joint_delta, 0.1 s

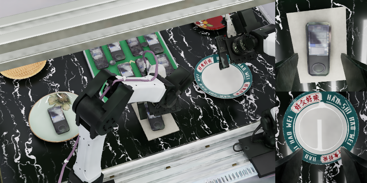R joints 7 66 45 -35 3 5, 268 -278 119, 56 0 -83, 1 -100 0, 64. L joints -65 104 64 -31 -31 -56, 215 7 42, 58 -2 -82, -5 -100 -1, 78. Camera -522 323 1198, 57 -20 -80, -33 -94 0

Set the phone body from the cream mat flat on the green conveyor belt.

R500500500499500500501 L503509472544508512501
